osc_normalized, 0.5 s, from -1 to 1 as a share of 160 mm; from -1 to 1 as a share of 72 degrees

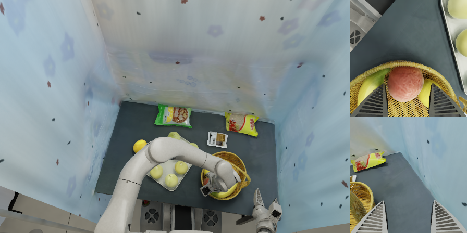R 253 -393 150, 74 -31 -60, -46 -88 -10, 85. L 327 -143 72, 22 4 -98, 79 57 20, 80. Camera -4 53 1374, 48 1 -87, 4 -100 1

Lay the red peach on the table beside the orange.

[0.000, 0.000, 0.000, 0.000, 0.000, 0.000, -0.43, 0.006, 0.029, -0.105, 0.002, 0.008, -0.001, -0.24]
